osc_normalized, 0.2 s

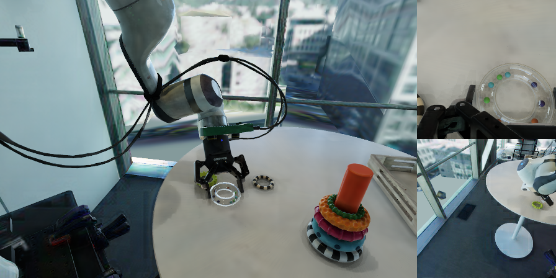R 518 -105 8, -30 -64 -71, -92 39 3, 87. Camera 200 -431 426, 55 69 -47, 78 -62 0

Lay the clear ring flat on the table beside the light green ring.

[0.000, 0.000, 0.000, 0.000, 0.000, 0.005, -1.00]
